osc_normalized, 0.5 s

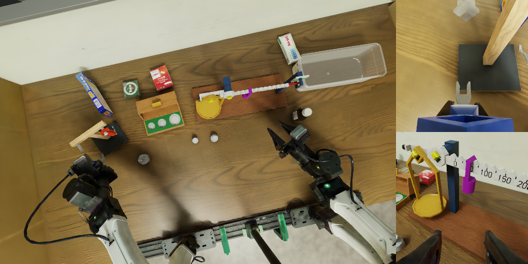R 352 -126 194, 87 44 -23, 45 -89 0, 37. L 367 493 135, 65 28 -71, 39 -92 0, 14. Camera 330 135 935, 9 -1 -100, -22 -97 -1

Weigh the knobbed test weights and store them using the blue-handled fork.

[0.000, 0.000, 0.000, 0.000, 0.000, 0.000, 0.23, -0.101, -0.301, 0.139, -0.027, -0.152, -0.326, 1.00]
